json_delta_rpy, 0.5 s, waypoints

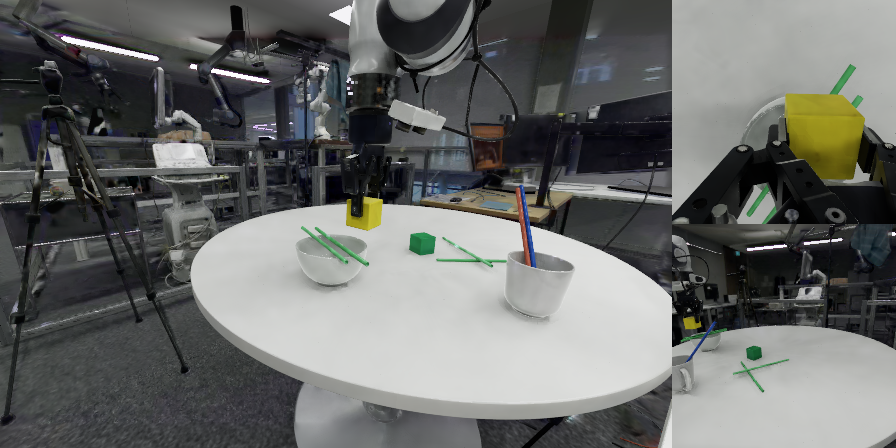R 540 262 172, 4 0 -100, -33 95 -1, 50. Camera 169 570 271, 81 -53 -26, -55 -84 1

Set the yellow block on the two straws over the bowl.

{"arm": {"position": {"x": 77.6, "y": 28.0, "z": -38.1}, "rotation": {"roll": -0.1, "pitch": 2.4, "yaw": -28.0}, "grip": 0.12}}
